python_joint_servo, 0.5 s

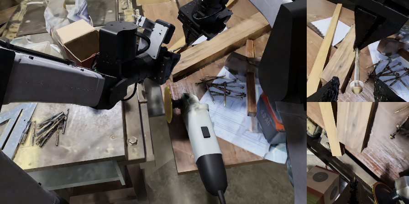R joints 21 133 134 -74 -11 62, 467 -10 157, 20 29 -94, -60 -72 -35, 4. L joints -20 89 40 29 13 4, 403 37 164, 78 -53 -33, -56 -83 1, 40. Camera -83 0 567, 63 12 -77, 11 -99 -6
right.servo_j([0.367, 2.321, 2.341, -1.287, -0.201, 1.080])
right.gripper.move(0.004)
left.servo_j([-0.355, 1.546, 0.692, 0.514, 0.218, 0.077])
left.gripper.move(0.040)

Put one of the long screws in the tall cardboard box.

right.servo_j([0.367, 2.330, 2.341, -1.287, -0.201, 1.080])
right.gripper.move(0.000)
left.gripper.move(0.034)
